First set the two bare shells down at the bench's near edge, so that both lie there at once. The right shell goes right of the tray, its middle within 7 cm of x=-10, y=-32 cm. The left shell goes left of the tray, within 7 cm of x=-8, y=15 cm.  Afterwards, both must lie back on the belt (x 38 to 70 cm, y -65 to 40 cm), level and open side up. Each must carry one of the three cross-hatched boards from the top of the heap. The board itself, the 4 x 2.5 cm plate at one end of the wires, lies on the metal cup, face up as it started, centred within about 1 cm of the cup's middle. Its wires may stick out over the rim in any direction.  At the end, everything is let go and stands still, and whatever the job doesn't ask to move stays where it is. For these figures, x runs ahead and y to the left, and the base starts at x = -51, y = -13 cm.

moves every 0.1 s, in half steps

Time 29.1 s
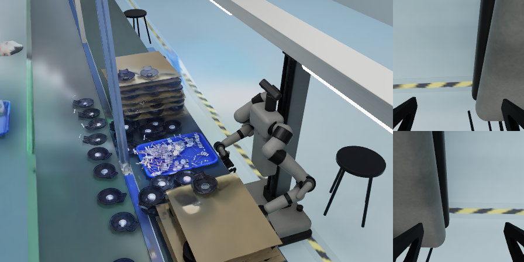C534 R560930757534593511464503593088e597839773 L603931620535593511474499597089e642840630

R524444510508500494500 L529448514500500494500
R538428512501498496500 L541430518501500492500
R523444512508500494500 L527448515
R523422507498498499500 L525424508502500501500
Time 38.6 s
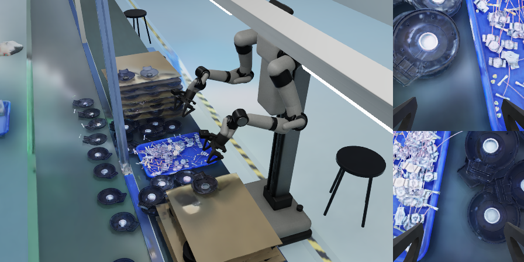C534 R475778701450579466450505586088e570744753 L508778606440579493482495598089e614743627

R497494495 L494494500
R497494495 L496494501
R497494495 L496492501
R497494495 L494492500
R499494497 L496494499
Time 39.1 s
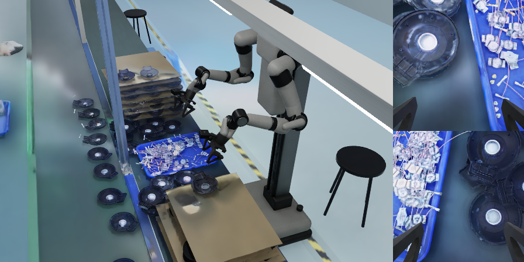C534 R475778701450579465449506586088e569744753 L508778606439579494483495598089e614743627

R498496499 L497494501
hold
R498496499
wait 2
B505501500
B510501500
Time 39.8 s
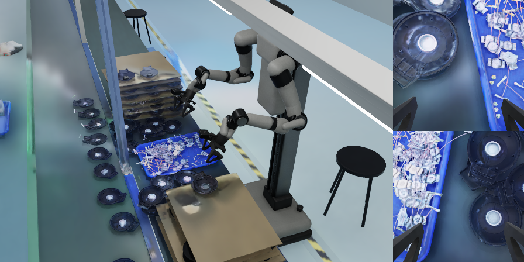C534 R474777701450579464449506586088e569744752 L507778606439579494483494598089e613743627

B515502500
B518503500
B519504500
B519504500
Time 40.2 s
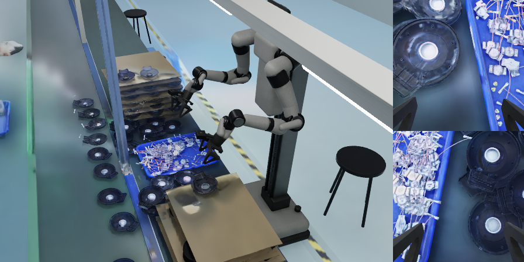C534 R470777699450579464449506586088e565744751 L503778604439579494483494598089e609743625

B519504500
B519504500
B518504500
B519504500
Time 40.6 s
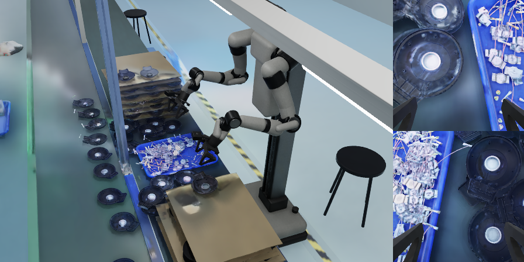C534 R466777697450579464449506586088e561744749 L499778602439579494483494598089e605743623

B519504500
B519504500
B519504500
B519504500
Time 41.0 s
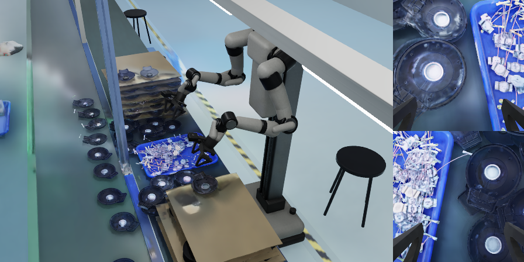C534 R462777695450579464449506586088e557744747 L495778600439579494483494598089e601743621

B519504500
B519505500
B519505500
B519505500
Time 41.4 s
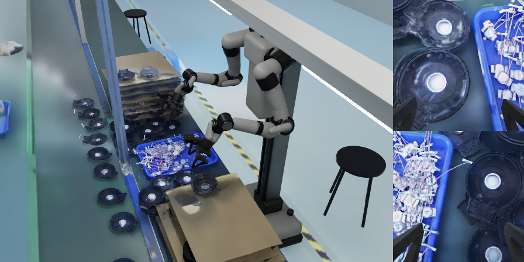C534 R457777692450579464449506586088e552744744 L490778597439579494483494598089e596743618

B519504500
B519504500
B518504500
B518504500
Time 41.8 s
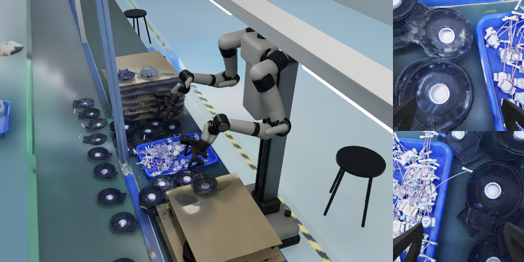C534 R453777690450579464449506586088e548744742 L486778595439579494483494598089e592743616

B518504500
B519504500
B519504500
B519504500
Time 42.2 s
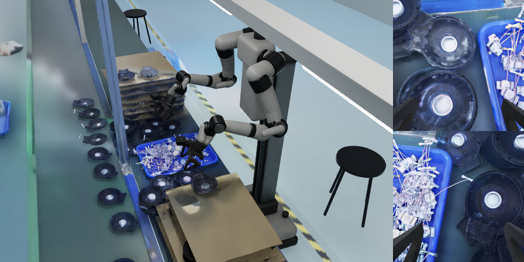C534 R448777687450579464449506586088e543744739 L481778593439579494483494598089e587743614

B519504500
B519504500
B519504500
B519504500
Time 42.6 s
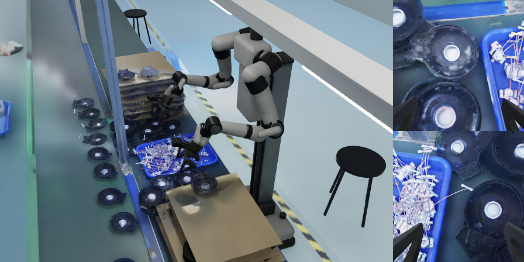C534 R444777685450579464449506586088e539744737 L477778591439579494483494598089e583743611

B519504500
B519504500
B519504500
B519505500
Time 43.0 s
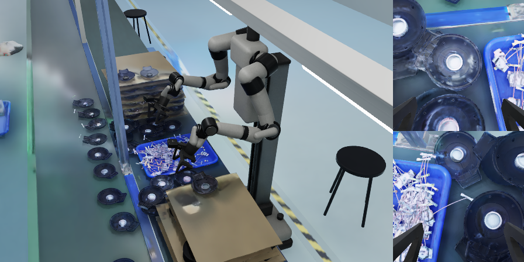C534 R440777683450579464449506586088e534744735 L473778588439579494483494598089e579743609

B519505500
B519505500
B519504500
B519504500
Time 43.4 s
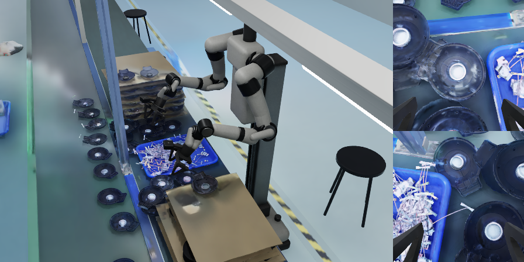C534 R435777680450579464449506586088e530744732 L468778586439579494483494598089e574743607

B519504500
B519504500
B519504500
B519504500
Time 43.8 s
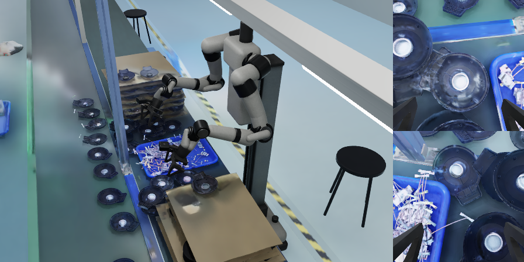C534 R431777678450579464449506586088e526744730 L464778584439579494483494598089e570743604

B519504500
B518504500
B518504500
B518504500
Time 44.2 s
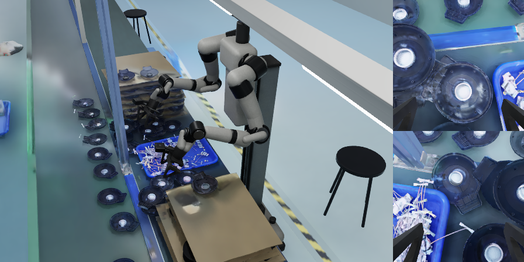C534 R426777676450579464449506586088e521744728 L459778581439579494483494598089e565743602

B519504500
B519504500
B519504500
B519504500
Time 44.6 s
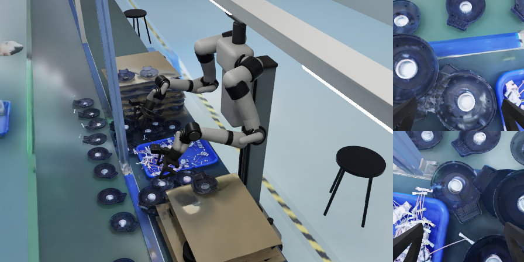C534 R422777674450579464449506586088e517744726 L455778579439579494483494598089e561743600

B519504500
B519504500
B519505500
B519505500
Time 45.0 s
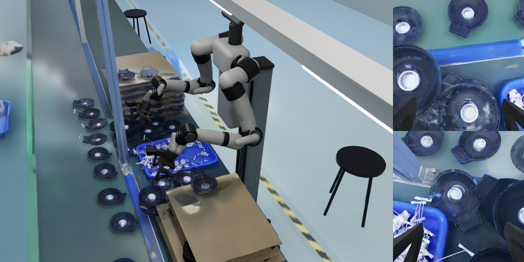C534 R418777671450579464449506586088e513744723 L451778577439579494483494598089e557743598

B519505500
B519504500
B519504500
B519504500
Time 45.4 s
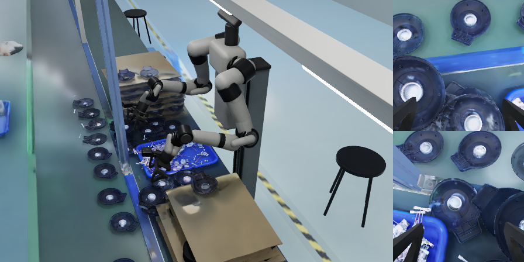C534 R414777669450579464449506586088e509744721 L447778575439579494483494598089e553743595

B519504500
B519504500
B519504500
B519504500
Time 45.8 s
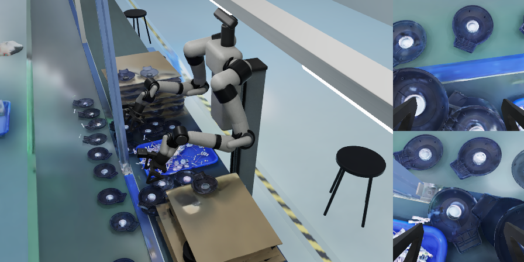C534 R409777667450579464449506586088e504744719 L442778572439579494483494598089e548743593

B519504500
B519504500
B519504500
B518504500
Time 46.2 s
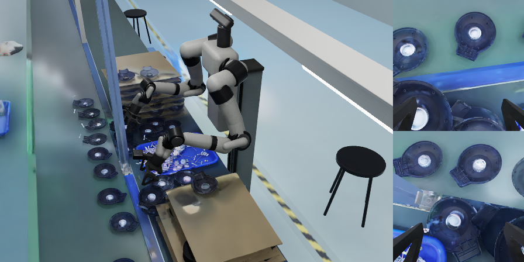C534 R404777664450579464449506586088e499744716 L437778570439579494483494598089e543743591

B518504500
B518504500
B519504500
B519504500
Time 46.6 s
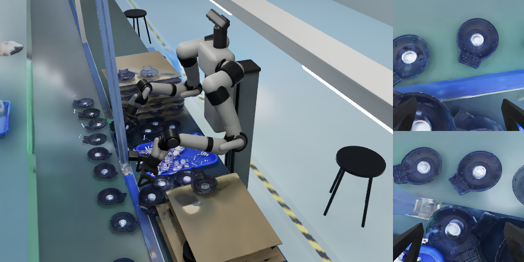C534 R400777662450579464449506586088e495744714 L433778568439579494483494598089e539743588

B519505500
B519505500
B519505500
B519504500
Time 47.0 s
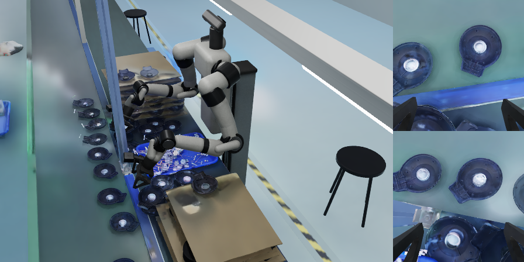C534 R396777660450579464449506586088e491744712 L429778565439579494483494598089e535743586

B519504500
B519504500
B519504500
B519504500
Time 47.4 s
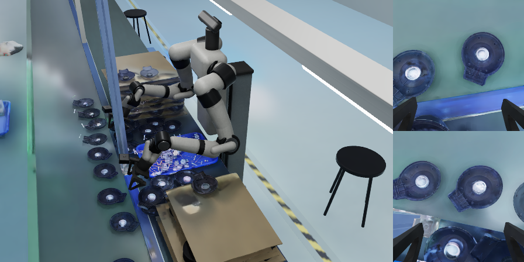C534 R391777657450579464449506586088e486744709 L424778563439579494483494598089e530743584

B519504500
B514503500
B509503500
hold
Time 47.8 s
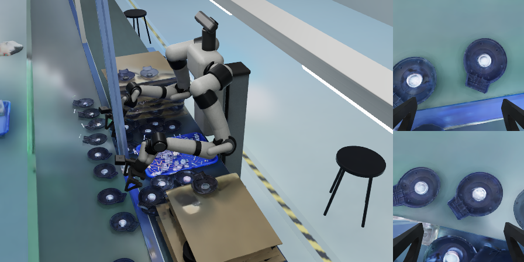C534 R388777656450579464449506586088e483744707 L421778561439579494483494598089e527743582

hold
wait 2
R491506501503504499495 L489506507498506499494
R482516503506508496495 L480514515499512497494
R470526501508512494485 L467524523497522491485
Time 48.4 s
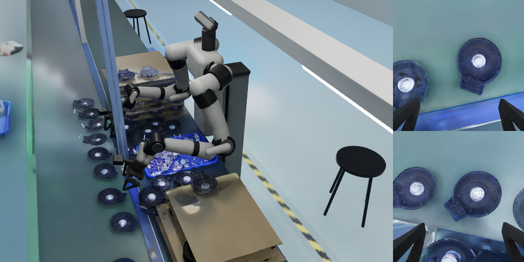C534 R386780656450580467452506587081e480744705 L418780565440580498489494599080e525741579

R465528499509514492488 L458528524493528489488
R458534499509516490481 L450526530493532489480
R456536498512518489487 L450528526491530489487
R472518495506512494494 L465512510494518494494
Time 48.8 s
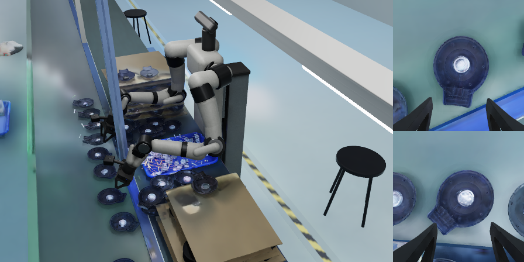C534 R378788657453586478462503592058e473743696 L410788573448585508510497599056e514735571

R475524492506508496490 L465512510494518494492
R473540499509510492490 L463526517494524492491
R479538499506508494494e480492458 L468522519496520492495
R485520493503504499500e492498466 L476516496497508497500
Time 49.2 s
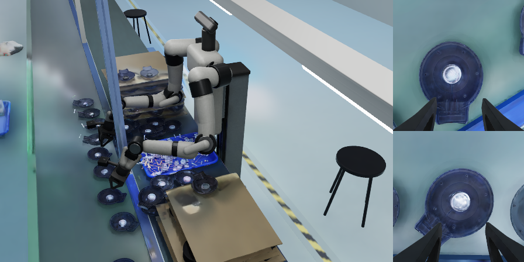C534 R375796657457589485466499594047e469742690 L404793576454588512522499598047e506730568

R492516487 L484524491496504499500
R497522497 L494530494
R496518499499502497500 L498526499499502496500
R494512498 L497520497
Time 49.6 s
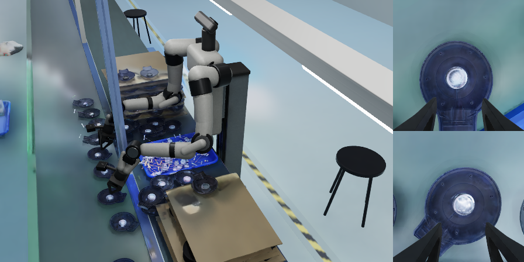C534 R375800656459590485466500594047e468742688 L403799575456589511523499597047e503730569

R492506498 L492512498
R494504498 L493510496500502500500
R496506499 L496512499
R496508499500500500500 L497510497499502497500
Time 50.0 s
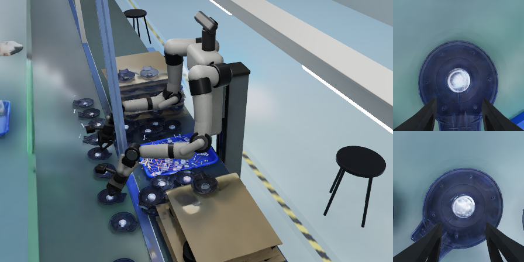C534 R374802656459590485466500594047e468742688 L403802574457589511524499597047e502729570

R496508499 L496510499
R495502496e501498485 L496504499
R496496494e501500484
R500498494
